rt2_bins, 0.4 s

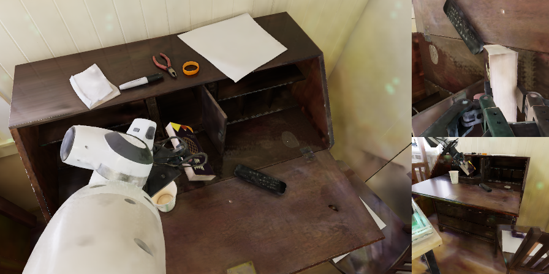R 543 177 161, 36 -55 -75, -37 65 -66, 31. Camera 197 69 837, 55 9 -83, 15 -99 0

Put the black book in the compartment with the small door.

0 149 112 110 138 139 113 254
